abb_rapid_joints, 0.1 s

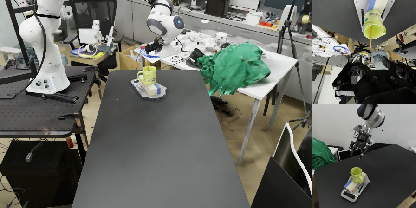R joints -11 31 17 -105 34 109 -136, 538 195 283, -36 63 -69, -86 -52 -2, 66. Camera 517 -1199 876, 3 82 -58, 100 -3 0
MoveAbsJ [-11.1,31.4,16.8,-104.6,34.5,108.6,-135.8], vmax, fine, tool0;
g_MoveTo 65.7;

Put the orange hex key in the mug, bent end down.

MoveAbsJ [-11.7,28.5,16.7,-104.1,34.2,104.5,-133.5], vmax, fine, tool0;
g_MoveTo 87.5;
